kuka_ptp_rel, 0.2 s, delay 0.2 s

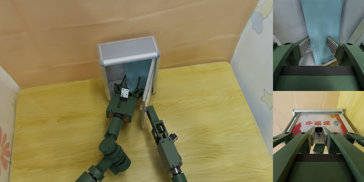R joints 101 -90 9 82 -82 -67 8, 434 -47 141, 97 22 0, 0 1 -100, 21. L joints -90 -113 136 -75 69 34 -57, 619 1 79, 89 -32 -31, -34 -94 1, 49. Camera 67 47 953, 49 -6 -87, -11 -99 0

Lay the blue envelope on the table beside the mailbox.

R: GRIP(19.5)
L: PTP_REL {A1 0.19, A2 1.26, A3 0.38, A4 -1.81, A5 -2.13, A6 0.04, A7 1.56}
L: GRIP(18.5)
